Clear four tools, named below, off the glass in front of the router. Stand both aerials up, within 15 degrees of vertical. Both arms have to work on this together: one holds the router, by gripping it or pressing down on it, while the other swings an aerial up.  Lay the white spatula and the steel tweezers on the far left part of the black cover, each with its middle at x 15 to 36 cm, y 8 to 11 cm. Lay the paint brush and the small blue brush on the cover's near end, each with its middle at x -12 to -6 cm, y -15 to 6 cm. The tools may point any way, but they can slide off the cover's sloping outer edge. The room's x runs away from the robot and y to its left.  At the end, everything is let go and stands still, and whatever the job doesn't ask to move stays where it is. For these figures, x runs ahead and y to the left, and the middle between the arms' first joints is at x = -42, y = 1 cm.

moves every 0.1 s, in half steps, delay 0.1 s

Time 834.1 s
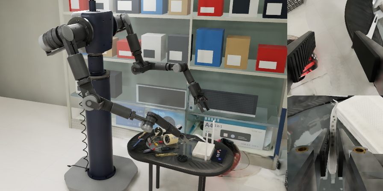C520 R564719653563567539552500415009e431639618 L604695713541579454425500433049e502638797

R562506605499504498492e566474614
R558500664502500499492e574458637
R536490689507496502492e564450628
R515486650507494502492e541460587
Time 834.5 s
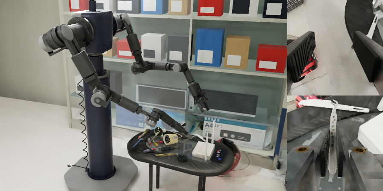C520 R573722675564567537552497415009e442634638 L604695713541579454425500433049e502638797

R507488570e518480538
R502492516
R500498500
hold
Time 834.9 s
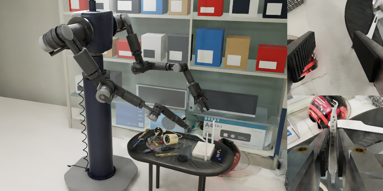C520 R575720690563567540554500416009e447629648 L604695713541579454425500433049e502638797

hold
hold
R500512500
R496524500
R492528501
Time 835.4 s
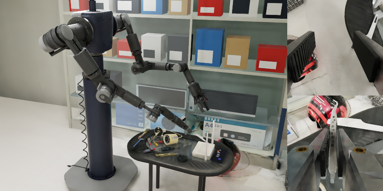C520 R574722689563567540554499416009e447629648 L604695713541579454425500433049e502638797

R496516501
R494512500
R490518497
R489520498e504498492
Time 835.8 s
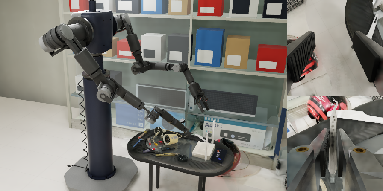C520 R573726689563567540554499416009e449627648 L604695713541579454425500433049e502638797

R489514498
R492510496
R497506497
R500500500501502502514
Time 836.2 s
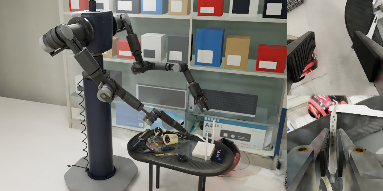C520 R572728689563566540554499416009e449627648 L604695713541579454425500433049e502638797

R500500500501500502513
R502500499500500500511
hold
hold
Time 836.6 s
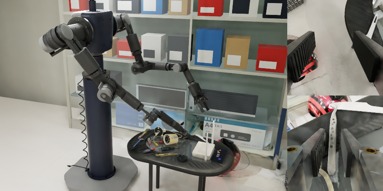C520 R571728689563567540554500416020e449627648 L604695713541579454425500433049e502638797

hold
hold
R500488500
R500476500
R501472497
